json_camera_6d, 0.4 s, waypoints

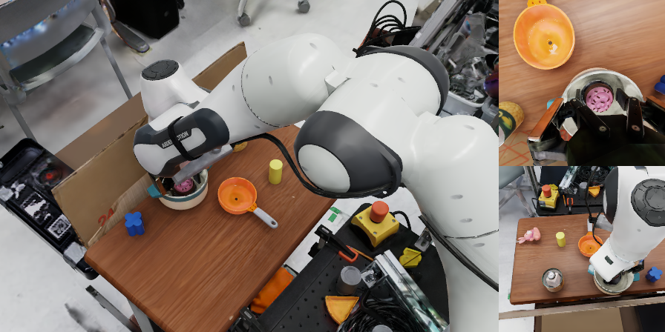R -149 49 1131, 3 65 76, -78 49 -39, 66. Camera 954, 0 -61 -79
{"arm": {"position": [-0.149, 0.049, 1.131], "rotation": [0.628, 0.579, -0.519, -0.777, 0.494, -0.389], "gripper": 0.066}}

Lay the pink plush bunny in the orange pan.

{"arm": {"position": [-0.151, 0.043, 1.127], "rotation": [0.628, 0.589, -0.509, -0.778, 0.496, -0.386], "gripper": 0.066}}
